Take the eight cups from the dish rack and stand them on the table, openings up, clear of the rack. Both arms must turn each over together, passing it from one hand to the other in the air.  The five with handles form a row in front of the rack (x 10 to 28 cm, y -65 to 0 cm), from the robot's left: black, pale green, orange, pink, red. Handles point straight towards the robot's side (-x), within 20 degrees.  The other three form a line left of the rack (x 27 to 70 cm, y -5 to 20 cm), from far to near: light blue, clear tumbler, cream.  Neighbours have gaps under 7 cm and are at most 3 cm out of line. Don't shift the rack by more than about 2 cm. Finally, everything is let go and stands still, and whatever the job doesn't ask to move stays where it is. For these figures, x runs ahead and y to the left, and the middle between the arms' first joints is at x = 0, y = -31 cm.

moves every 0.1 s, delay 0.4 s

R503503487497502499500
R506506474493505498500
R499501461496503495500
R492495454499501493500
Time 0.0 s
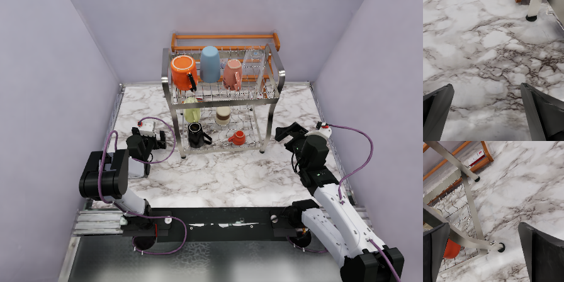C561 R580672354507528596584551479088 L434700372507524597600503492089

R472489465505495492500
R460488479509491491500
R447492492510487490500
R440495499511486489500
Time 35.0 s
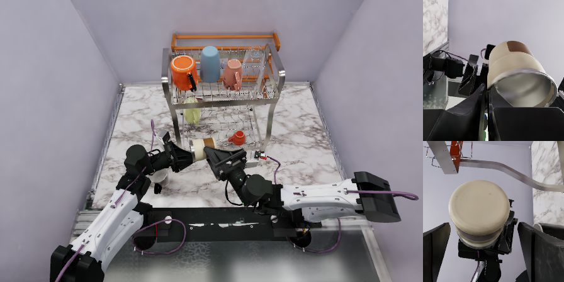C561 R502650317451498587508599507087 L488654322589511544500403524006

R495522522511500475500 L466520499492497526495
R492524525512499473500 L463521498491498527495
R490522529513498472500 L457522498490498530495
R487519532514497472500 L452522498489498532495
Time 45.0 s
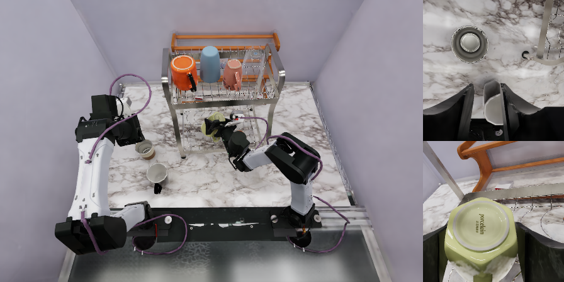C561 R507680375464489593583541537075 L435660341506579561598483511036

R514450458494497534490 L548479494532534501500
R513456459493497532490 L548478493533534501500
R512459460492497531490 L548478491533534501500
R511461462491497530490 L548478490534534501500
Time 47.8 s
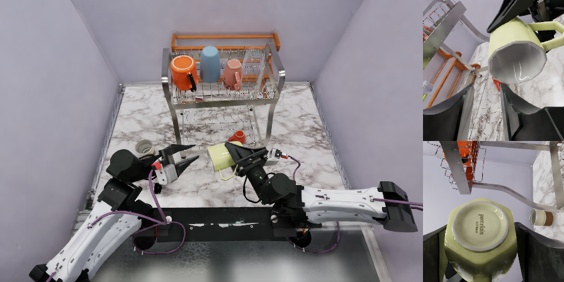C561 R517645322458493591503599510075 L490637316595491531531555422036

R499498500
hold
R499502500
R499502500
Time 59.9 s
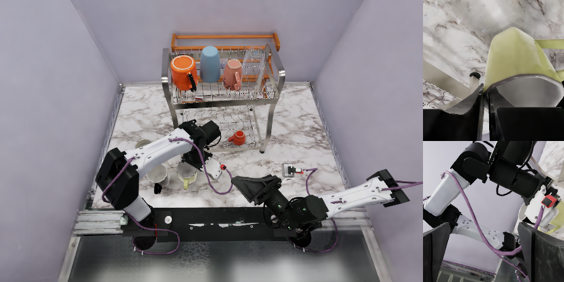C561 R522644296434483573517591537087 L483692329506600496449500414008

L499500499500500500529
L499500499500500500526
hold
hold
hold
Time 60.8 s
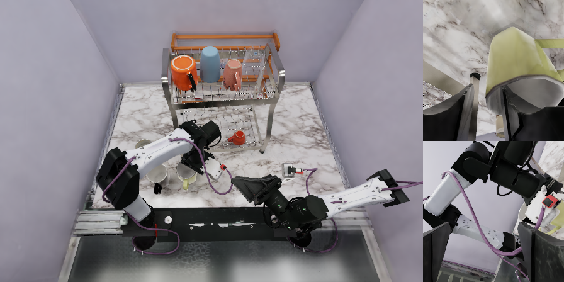C561 R522644296434483573517591537087 L483692329506600496449500414036

L498479499502500499500
L499470499503499498500
L502463501505498496500
L506453502508493493500
L509449503510489490500
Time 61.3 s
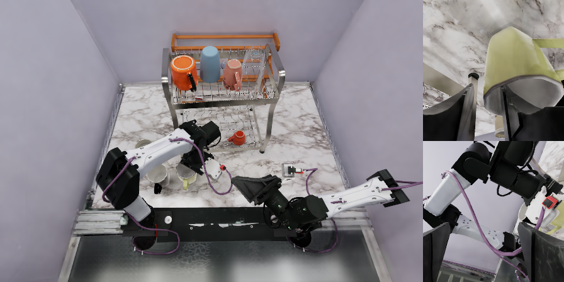C561 R522644296434483573517591537087 L482692328504600495449498414036

L519444506513479484500
L528442511515471478500
L532458512513464476500
L532475512511461476500
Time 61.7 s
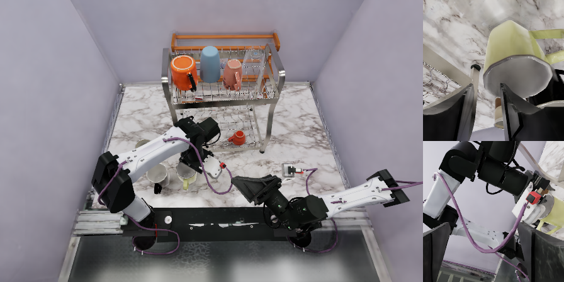C561 R522644296434483573517591537087 L483682329510600500450505413036

L533487515510460475500
L535492518509459474500
L537494521509459473500
L540493524509458472500
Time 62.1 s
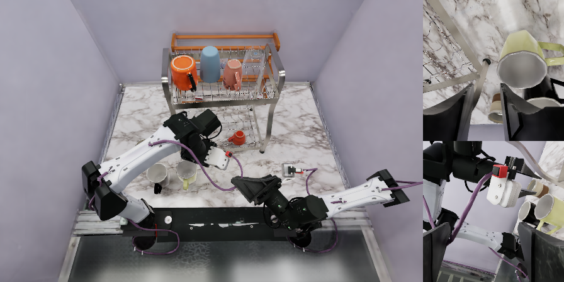C561 R522644296434483573517591537087 L490670329525596515475522406036

L541494525509458471500
L541495526509458470500
L540497528509458469500
L540497530510458468500
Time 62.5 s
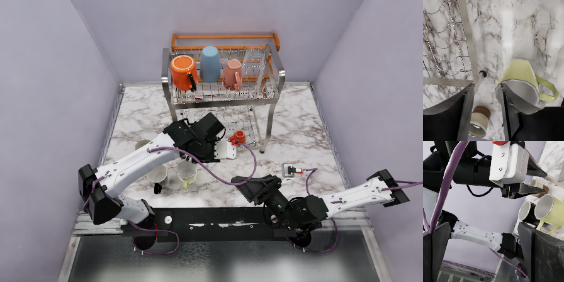C561 R522644296434483573517591537087 L497671331533589530512528405036

L541497533509458467500
L542498535509458466500
L546496543508460466500
L547494548508461465500
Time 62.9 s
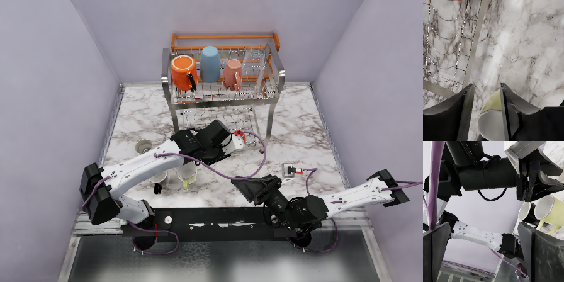C561 R522644296434483573517591537087 L506675334537581546548526416036

L544495552506467470500
L539495553505473474500
L528496544505482482500
L518497536505488488500
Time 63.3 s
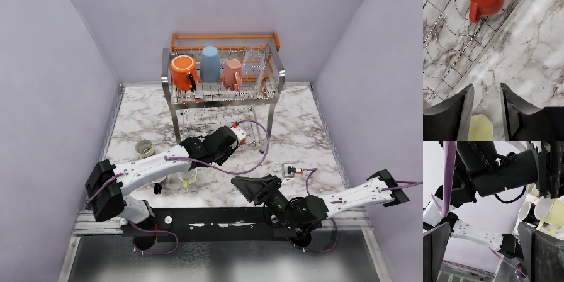C561 R522644296434483573517591537087 L515680340536570561577515438036

L510491528505491491500
L509486523506493492500
L509484520506493492500
L509482520506494492500
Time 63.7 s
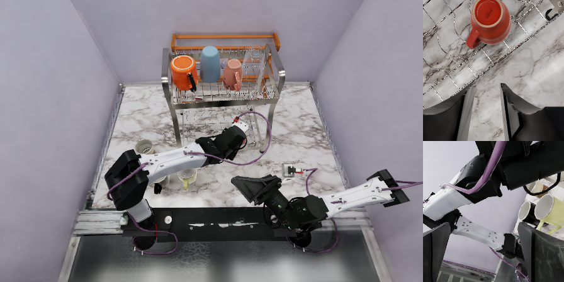C561 R522644296434483573517591537087 L522687348533568566587505451036

L509482520506494492500
L509482519506494492500
L508484518506494493500
L505488513504495495500
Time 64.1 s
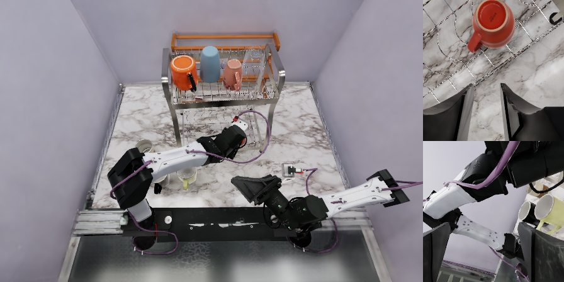C561 R522644296434483573517591537087 L522688348532568566587505452036

L502494507503497498500
L500498503
hold
L499502498
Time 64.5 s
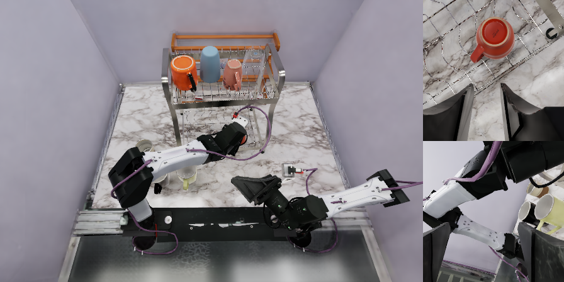C561 R522644296434483573517591537087 L524684353533563570590502456036

L499502498
L500503498
L500502498
L500502498
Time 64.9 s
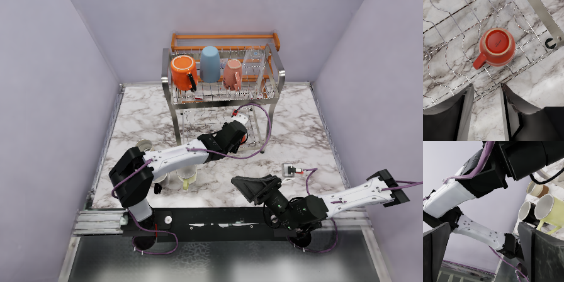C561 R522644296434483573517591537087 L524683354533561572591502458036

L499502498
L499502498
L500502498
L500502498
L499502498
L499502498
L499502498
L499502498
L499502498
L502499500500501499540
L505496502501501498540
L510498508502502497538
L517501512502504496512
L523505517503505495507
L526506521504506495500
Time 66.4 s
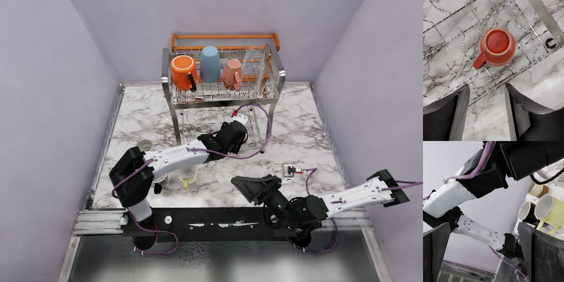C561 R522644296434483573517591537087 L524683354532561572591502458074

L526504525505506495500
L525502527505506494500
L523502527505504495500
L521503527504503495500
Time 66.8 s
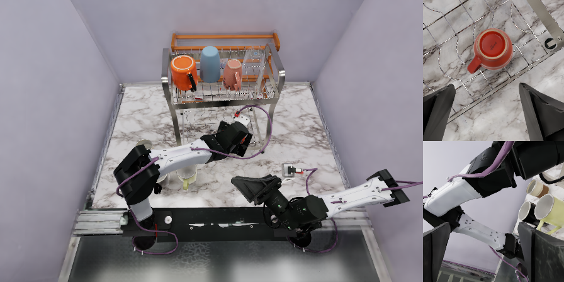C561 R522644296434483573517591537087 L527688356534562570589502455085

L517505524503502497500
L515506522502502497500
L510505516502501499500
L506506510501501500500
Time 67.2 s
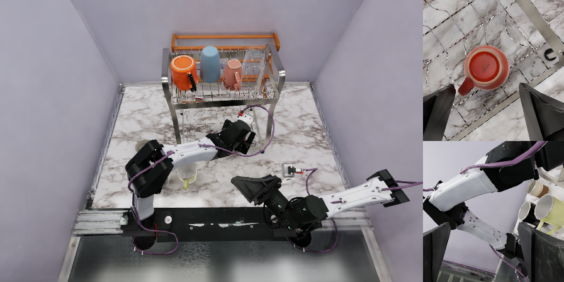C561 R522644296434483573517591537087 L532693362537560571588501453085

L504502506
L503501504
L502501503
L502501503
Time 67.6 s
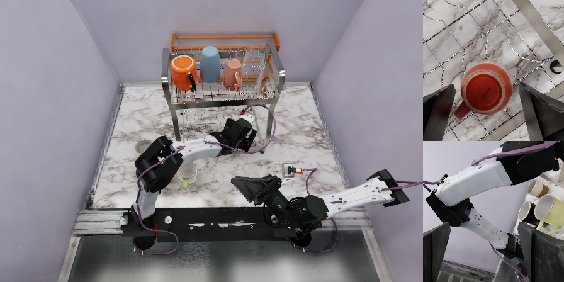C561 R522644296434483573517591537087 L535697366537560571588501453085

L502501503
L502501503
L502501503
L501500502
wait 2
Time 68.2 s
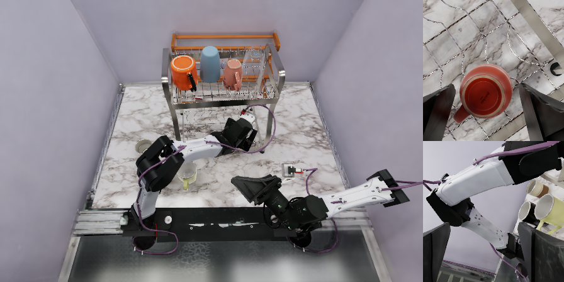C561 R522644296434483573517591537087 L535697367537560571588502453085

hold
R500500500500500500460 L501499500500500500460
R500500500500500500460 L501499500500500499460
R500500500500500500460 L500499500500500499460
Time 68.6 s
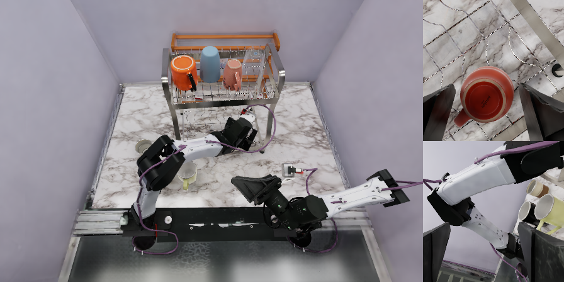C561 R522644296434483573517591537087 L535697367537560571588502452085

R500500500500500500487 L500498500500500499460
R500500500500500500491 L500498500500500499460
L500498500500500499460
L500498500
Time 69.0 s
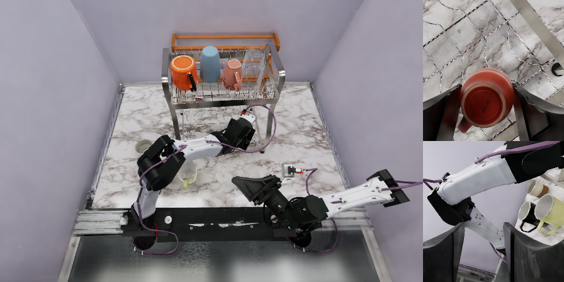C561 R522644296434483573517591537045 L535697367537560571588502452065

L500498500
R500501500 L500498501
R499502499501499499500 L500498501
R498503499503499497500 L502488503504499496490
R498505499506498495500 L505479506507498493490
R498505500509497492500 L503463504511497487490
R498505502513496489500 L500449501515496481490
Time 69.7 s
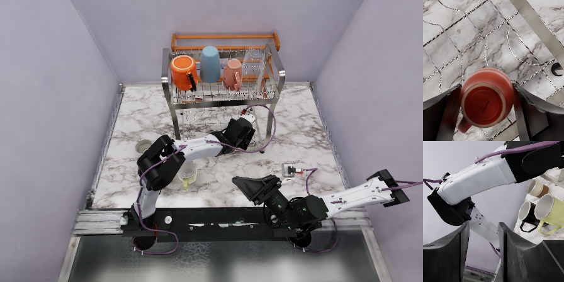C561 R522644296434483573517591537036 L535697367538560570587502452065

R499503502514496489500 L492437490517495473490
R499502502514496489500 L489425483518494466490
R498503500515495489500 L488428470513494459490
R498504501516495488500 L489437459507496456490
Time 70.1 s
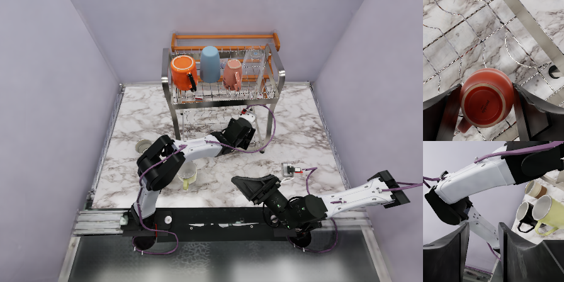C561 R522645298433482572520589541036 L535697367540557572587499451065

R499502501517495488500 L492448448498499456490
R500502501517495488500 L493454444491502456490
R499502501517495488500 L494456447484504458490
R500501501517496488500 L493459449479505460490
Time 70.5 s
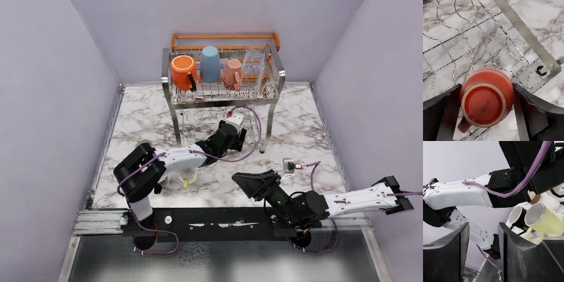C561 R523644300431479569526582551036 L527684359549537579587481454065

R500501501517496489500 L495459453476507461490
R500499500517496489500 L496460455474508462490
R501498501516496490500 L496462457472510465490
R502497501516496490500 L495464459470511467490
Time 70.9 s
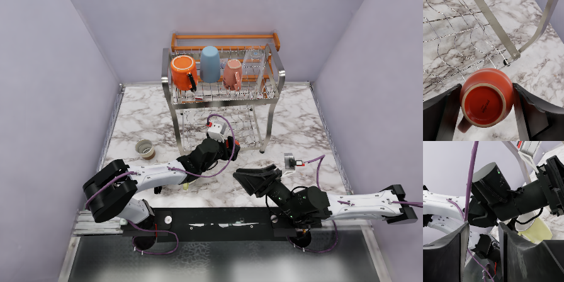C561 R524644303428477565532572561036 L522675344560527575575448458065

R502496501516496491500 L494460463470512467490
R502493501516496491500 L492459468469513468490
R503492501515496492500 L491458473472513470490
R504490502515497494500 L490457476474513472490
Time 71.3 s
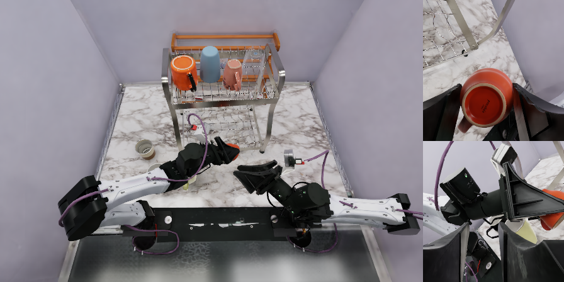C561 R525646306424476561538560570036 L520663332574518565548418468065

R505486502512499497500 L492470482481509480490
R504484501509500500500 L494481488486506486490
R503484499506500502500 L497492493491503493490
R503483499505500503500 L499498496494502496490
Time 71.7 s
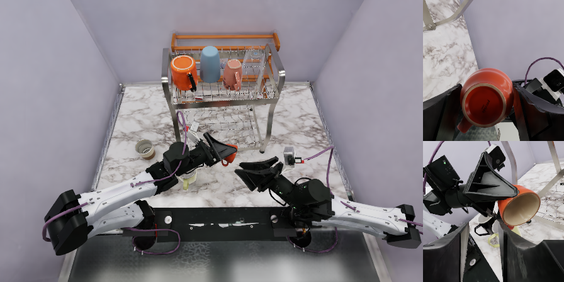C561 R527647308422476557542548577036 L518650325583508555519403487065

R503483500504500503500 L499500497496501497490
R503483500504500503500 L499499498498501498490
R503483499504500504500 L498499498
R503483499504500504500 L498499498
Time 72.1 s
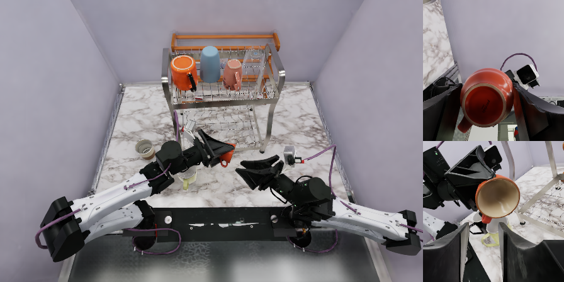C561 R527647309421476556542544579036 L517645323586505550508400496065

R503483499504500504500 L498499498
R503484499503500504500 L499499499
R503487499502500504500
R502492500501501503500
